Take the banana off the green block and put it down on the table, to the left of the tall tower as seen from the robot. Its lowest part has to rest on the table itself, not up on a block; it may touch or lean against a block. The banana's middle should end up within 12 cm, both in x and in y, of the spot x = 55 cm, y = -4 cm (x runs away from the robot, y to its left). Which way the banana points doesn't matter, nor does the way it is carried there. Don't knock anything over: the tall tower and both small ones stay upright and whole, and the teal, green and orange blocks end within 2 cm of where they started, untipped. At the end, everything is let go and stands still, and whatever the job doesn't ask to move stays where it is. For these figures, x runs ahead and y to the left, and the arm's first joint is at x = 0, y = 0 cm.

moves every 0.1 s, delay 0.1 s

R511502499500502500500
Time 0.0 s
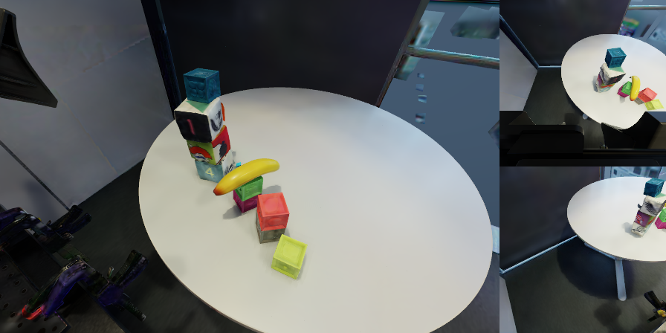C545 R420539334539566565586499449074

R523504497501504500500
R540509495501507500500
R551515493500509501500
R562523492499510502500
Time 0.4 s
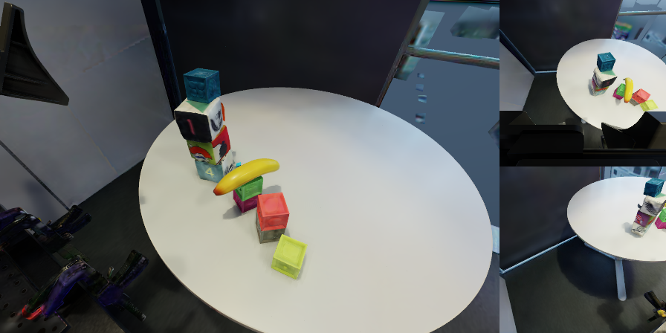C545 R428538333545562564582500443074

R568525491500510502500
R573526490501510502500
R574527489502510502500
R574528488502510502500
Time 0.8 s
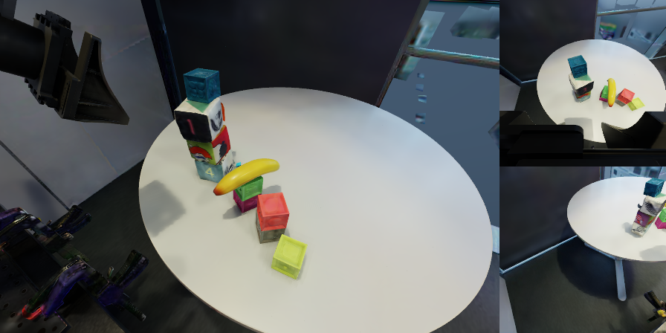C545 R456544329556559558570502429074

R573529486502510503500
R569530487503510503500
R566531488503510502500
R553534495502507503500
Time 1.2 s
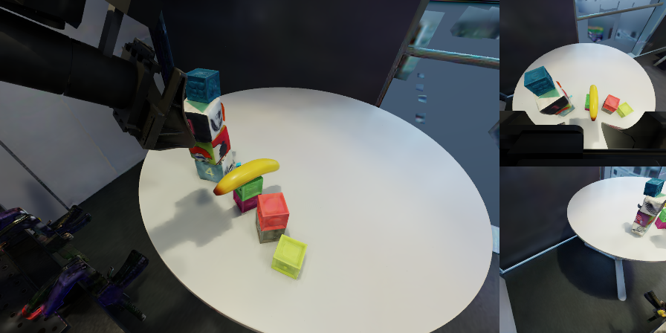C545 R481551325564556552561505421074

R543538501502505504500
R529537506501503504500
R520535508501502504500
R511525504500501504500
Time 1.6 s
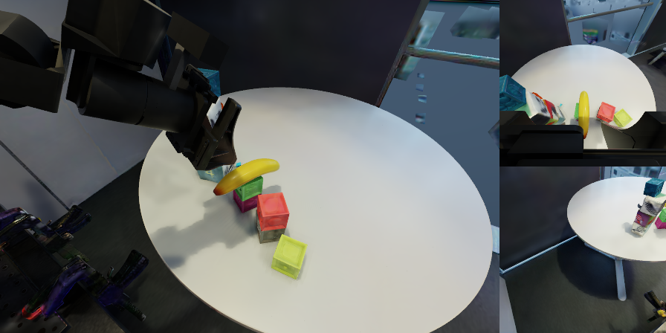C545 R492558326566555551558506418074

R506517501500501504500
R503512500500501503500
R502512499500501503500
R501514499500501504500
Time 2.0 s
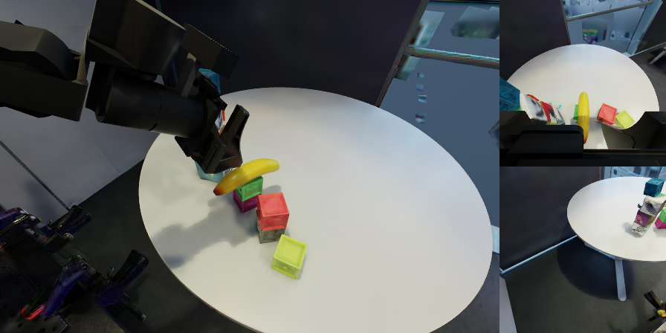C545 R494560327566555551557506418074

R501514499500501504500
R501513499500501503500
R501510498
R501505498
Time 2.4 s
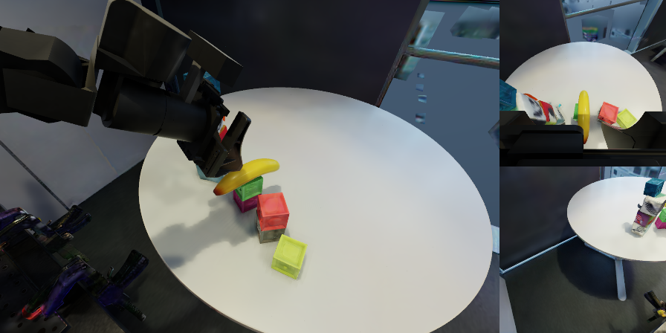C545 R494563327565557550557508418074

R500503498
R499503499
R499503500
R499503499
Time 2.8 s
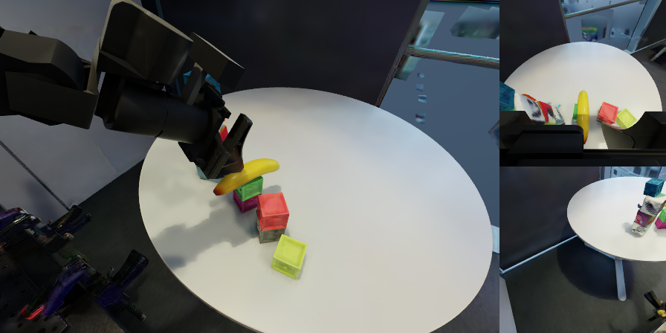C545 R494563327565556550556508418074

R499503499
R499503499
R499503499
R499503499
R499503499
R499503499
R499503500
R498503500
R498502500
R499502500
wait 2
R505508505499500500493
R511516510499500500493
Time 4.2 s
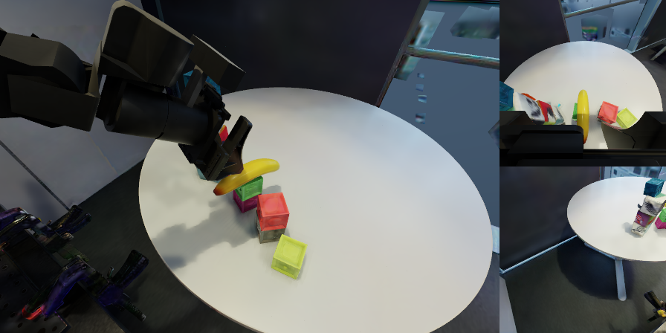C545 R494564327565557550556508418067

R517525515499500500494
R522524520
R524513521501500497500
R524505522502500496500
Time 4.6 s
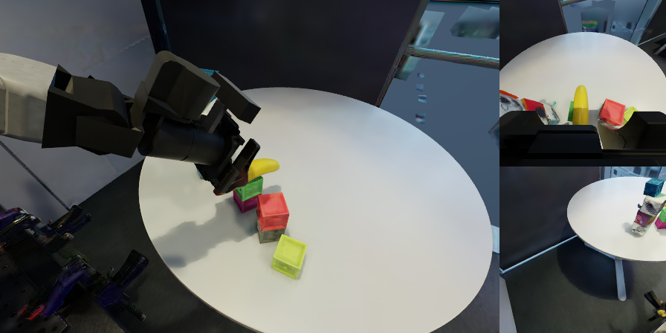C545 R499579329562561549556509417061

R521499521502500495500
R518498521502500495500
R513497518502500496500
R511495517502500496500
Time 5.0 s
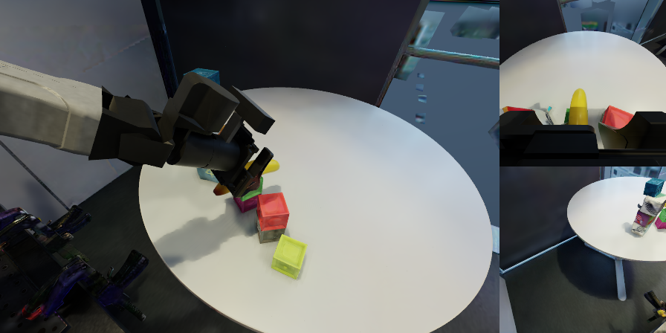C545 R504583332563560549556509418061

R509490514501500496493
R508486512501500496493
R507484512501500496500
R506485510501501496500
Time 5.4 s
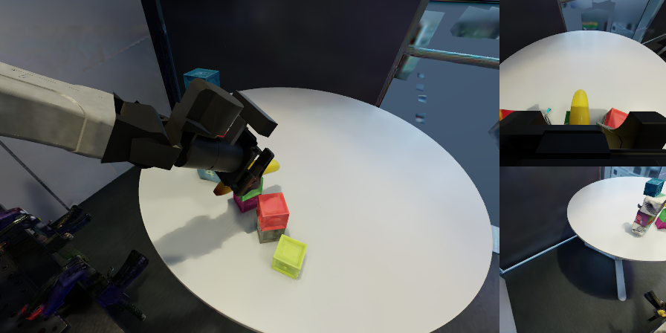C545 R505584333563559550556509418054

R505487510501501497500
R504488509501500497500
R504489508
R502494505500500499493
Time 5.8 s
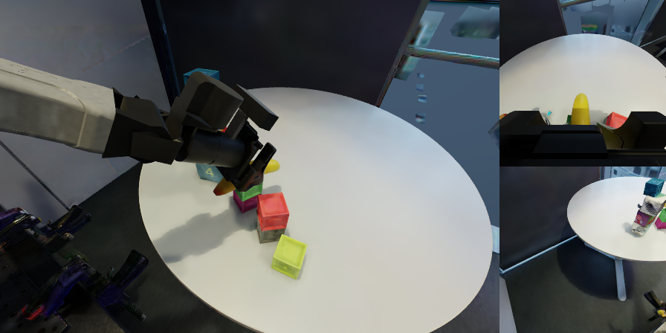C545 R506582335565558550556508418054

R501497502500500499493
R500501500500500500487
R499502499500500501487
R499502499500500501487
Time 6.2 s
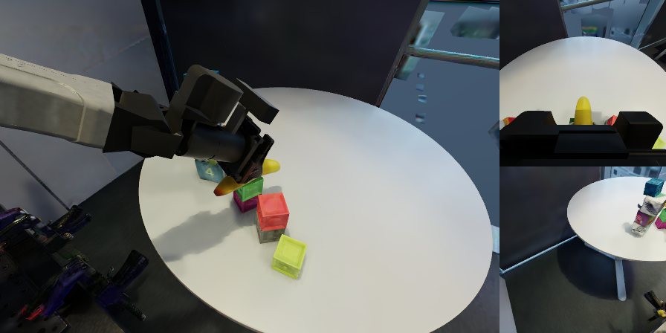C545 R506580336565557550556508418037

R499502499500500500487
R499502499500500500487
R499502499500500501489
R499502499500500501493
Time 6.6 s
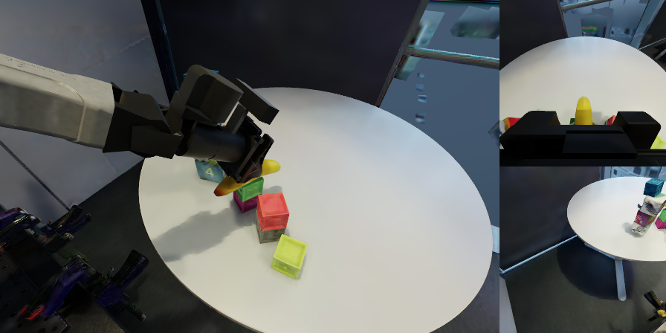C545 R506580336565557550556508417032

R499502499500500500493
R499502499500500500493
R499503499
R499502499
R499502499
R499502499
R499502499
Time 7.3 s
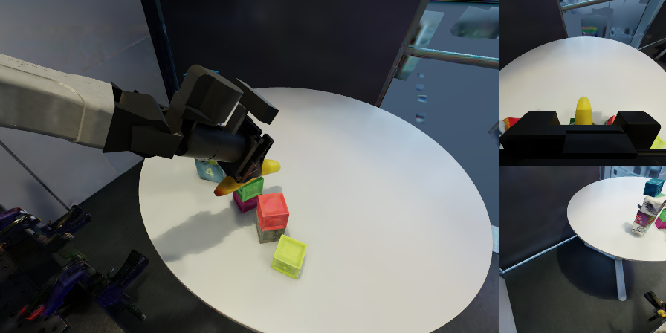C545 R506580336565557550556508417032

R499502499
R499502499
R499501499
hold
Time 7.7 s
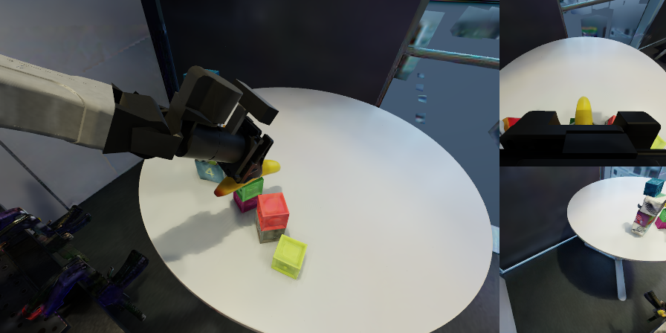C545 R506581336566557550556508417032

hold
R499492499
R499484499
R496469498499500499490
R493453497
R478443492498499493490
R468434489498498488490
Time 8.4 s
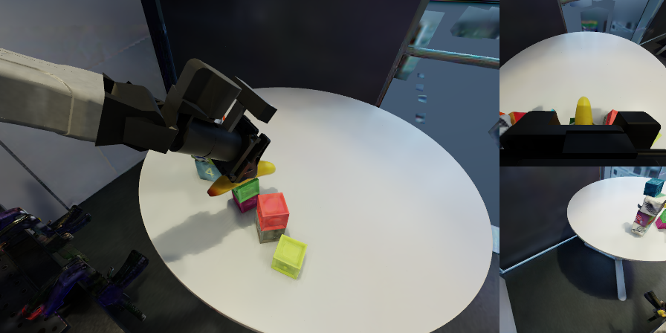C545 R503579334563561548555509417032

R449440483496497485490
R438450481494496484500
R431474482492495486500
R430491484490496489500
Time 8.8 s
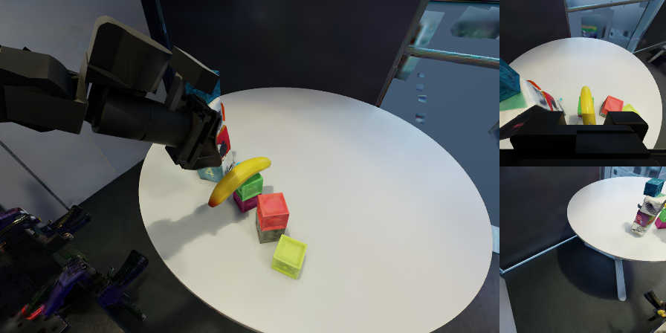C545 R484567328567557548558500419021

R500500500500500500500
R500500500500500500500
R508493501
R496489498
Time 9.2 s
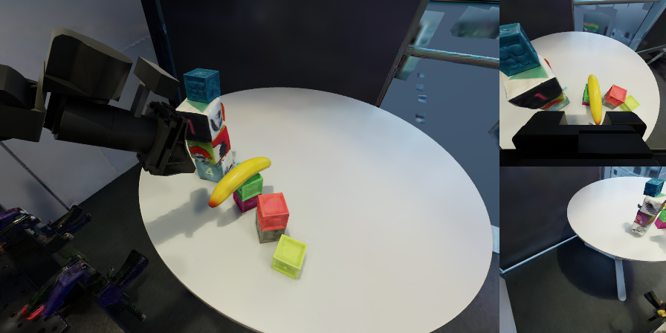C545 R474572327565561546561496421020

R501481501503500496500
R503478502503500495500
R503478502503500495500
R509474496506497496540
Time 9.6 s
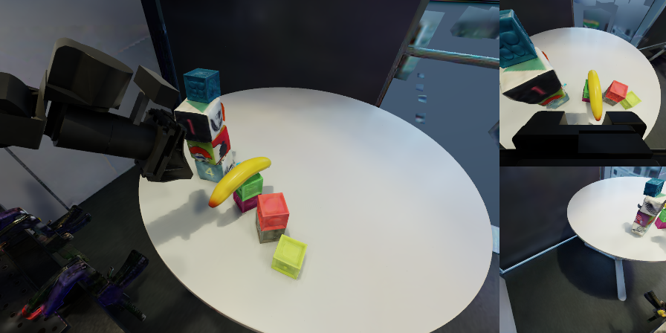C545 R473573326564562546561496420020

R515472490508495498540
R523472482511490501540
R531470476513487503518
R533473485514484502506
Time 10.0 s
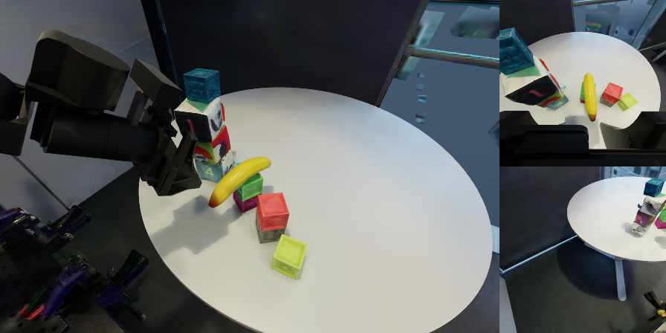C545 R479567318562559552562504422075

R530483496514483501500
R517504509509485502500
R509516515505488503500
R506511514503492501500
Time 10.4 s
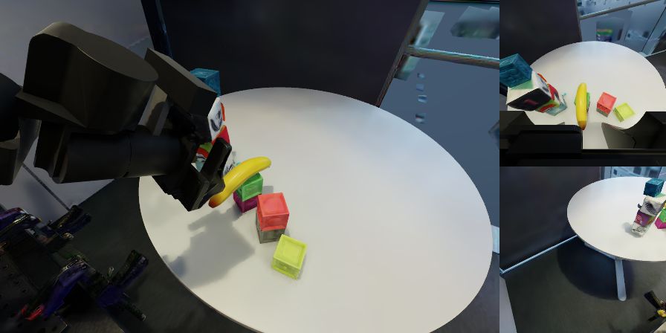C545 R486564316555554564569513429075

R508502510502495499500
R508495507501497497500
R509495505501497497500
R509496504500498498500
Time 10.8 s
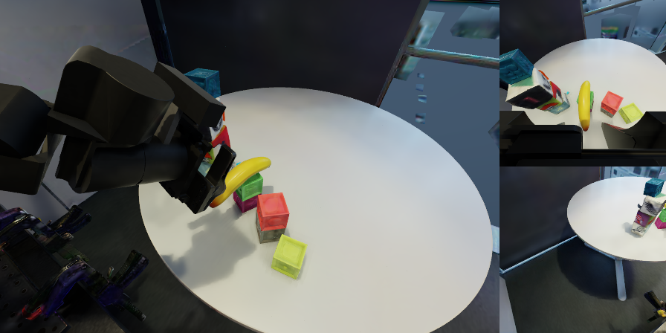C545 R485567318552554567571516432075

R509496504500498498500
R506498503
R502502501
R500503501
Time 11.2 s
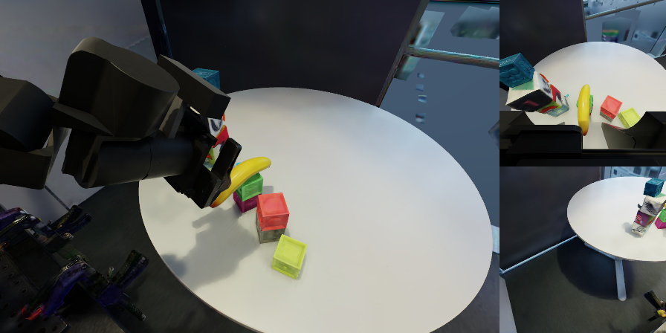C545 R487565319552552568572515433075

hold
hold
hold
hold
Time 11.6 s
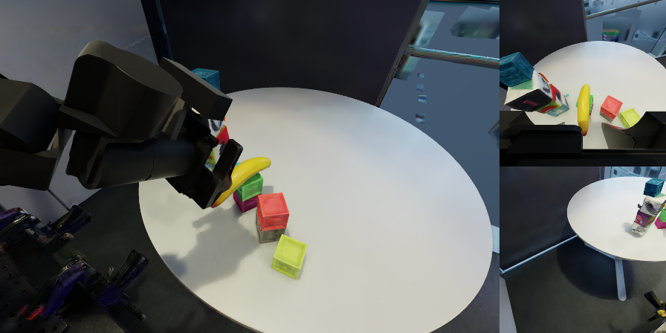C545 R488566319552552568573514433075

hold
hold
R502510503500500501493
R504519507499500502493
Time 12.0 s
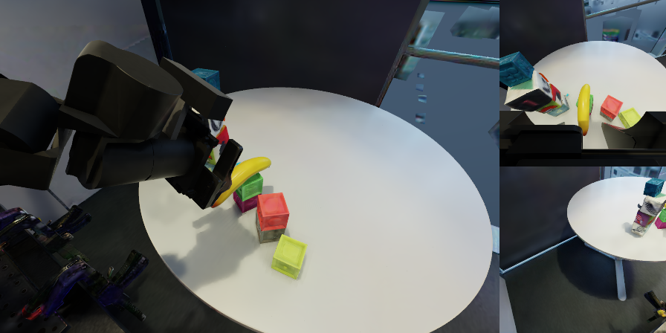C545 R488566319552552568573515433071

R507529512499501502491
R508533516499501503493
R507531517499501503500
R508527516499502503500
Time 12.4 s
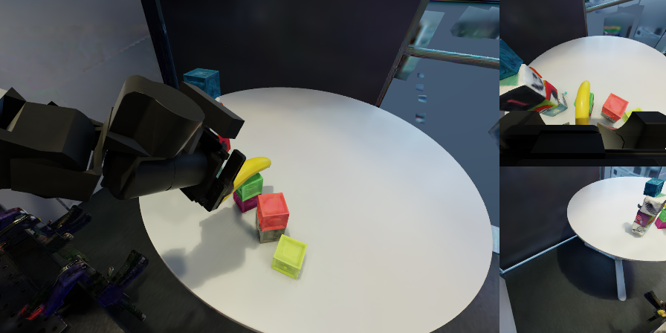C545 R490575322550555567573516434058

R509519514
R509514513
R507510510
R505508508
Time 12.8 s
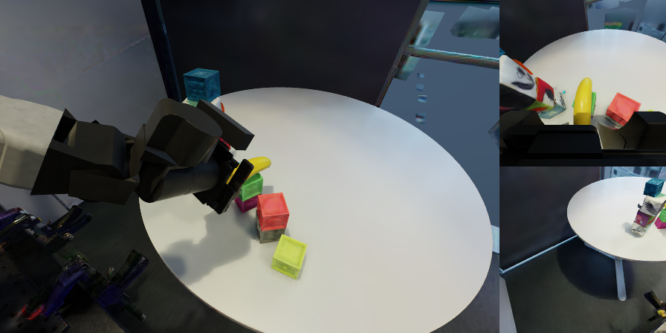C545 R492583326548556567573516433058

R503505505500502500493
R502502504500502499493
R502500504
R502500503
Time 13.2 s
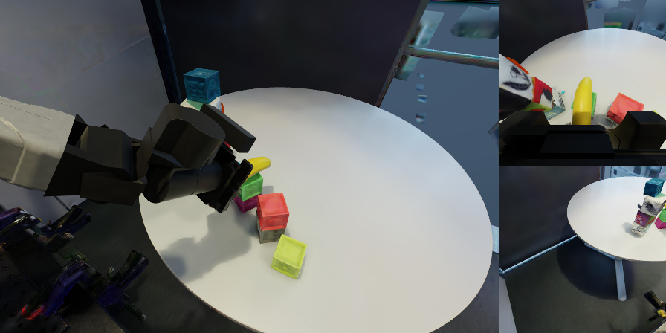C545 R493584327549556567573516433052

R501501503
R501501503
R500501502
R500501501500501501493
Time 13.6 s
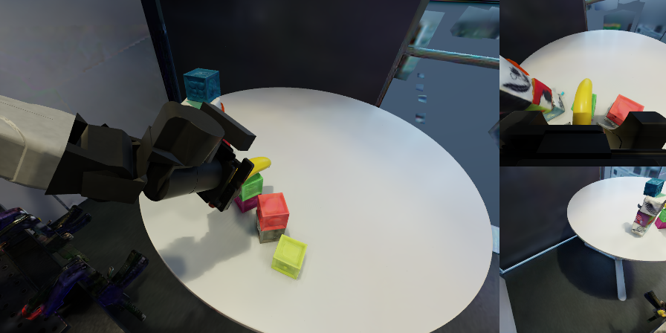C545 R493584328550556566572515433052

R500501500500501501493
R500501500500501501487
R500500500500500500487
R500500500500500500487
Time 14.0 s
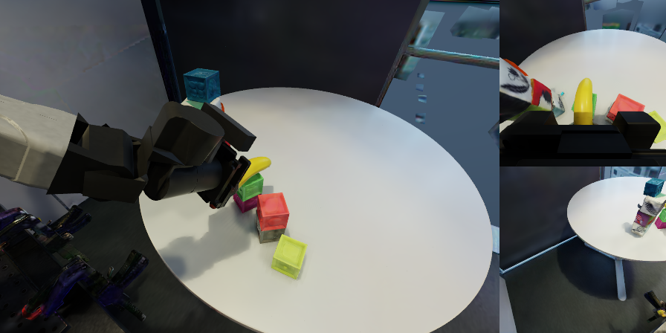C545 R493585328550556566572516432035

R500500500500500500487
R500500500500500500488
R500500500500500500490
R500500500500500500493
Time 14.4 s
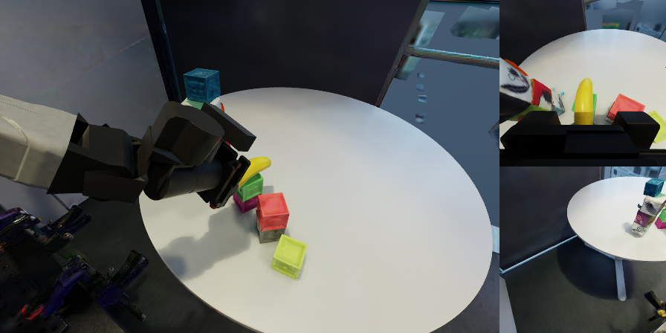C545 R493585328550556566571516432031

R500500500500500500493
hold
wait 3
R500491500
R500482500
